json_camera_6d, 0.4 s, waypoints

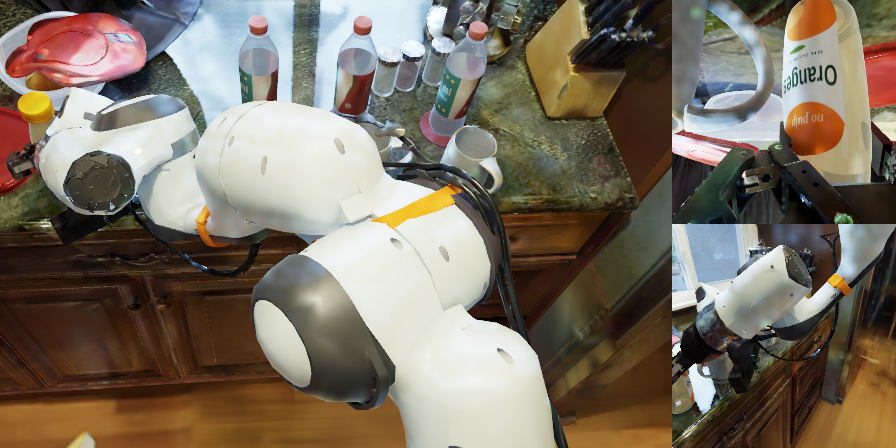R -423 -121 951, -52 -22 82, -80 46 -38, 55. Camera 1091, 9 -54 -84
{"arm": {"position": [-0.423, -0.121, 0.951], "rotation": [0.296, 0.858, 0.420, -0.802, 0.462, -0.379], "gripper": 0.055}}

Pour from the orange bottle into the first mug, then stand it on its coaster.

{"arm": {"position": [-0.420, -0.134, 0.929], "rotation": [0.293, 0.860, 0.419, -0.799, 0.460, -0.387], "gripper": 0.015}}
